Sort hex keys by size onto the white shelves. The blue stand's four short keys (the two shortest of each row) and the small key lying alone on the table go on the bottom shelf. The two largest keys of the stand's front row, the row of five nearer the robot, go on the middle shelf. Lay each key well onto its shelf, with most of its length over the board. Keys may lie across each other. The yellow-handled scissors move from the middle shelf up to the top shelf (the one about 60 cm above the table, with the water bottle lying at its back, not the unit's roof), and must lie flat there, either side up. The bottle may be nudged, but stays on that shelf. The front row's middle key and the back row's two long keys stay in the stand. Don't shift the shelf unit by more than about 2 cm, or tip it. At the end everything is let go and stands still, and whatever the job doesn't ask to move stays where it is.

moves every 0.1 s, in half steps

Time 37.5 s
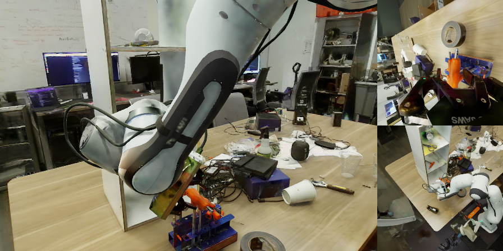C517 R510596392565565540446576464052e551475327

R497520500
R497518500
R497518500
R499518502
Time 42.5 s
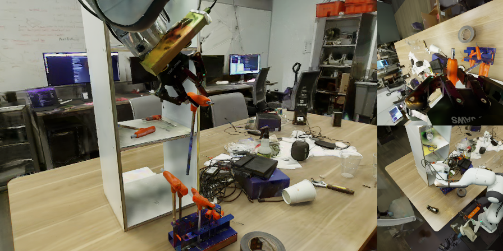C517 R509529396557576532430565470027e572458315

R439464633503566586490
R437480644505572591490
R444518642505574591490
R451550637503574589490
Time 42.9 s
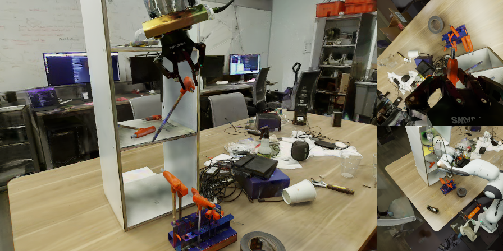C517 R502525415525595518403525499027e575459321

R463584631503576589490
R475606628502576588490
R480618619503572584490
R479620611504566582490
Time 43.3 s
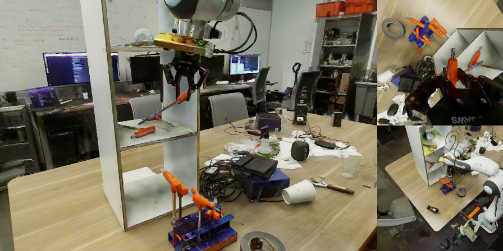C517 R497538435485598516407481532027e577460327

R458618599509552573490
R439612590513540564490
R419606576518524552490
R407600572521514545490
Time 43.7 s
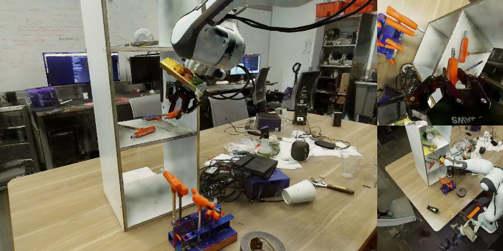C517 R488554448458587526426451546027e575465335

R422586561516508531490
R438574556514506521490
R459550549509506515490
R474532543507504511490
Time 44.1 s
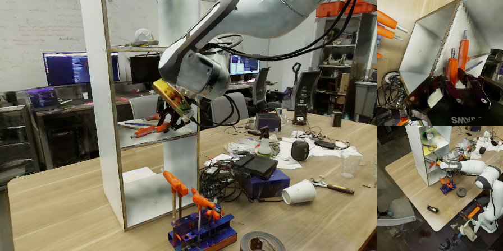C517 R478566453451581531431442544027e570472343

R486514534504504508490
R495502526503504505490
R497496520503504505517
R499498517503504505517
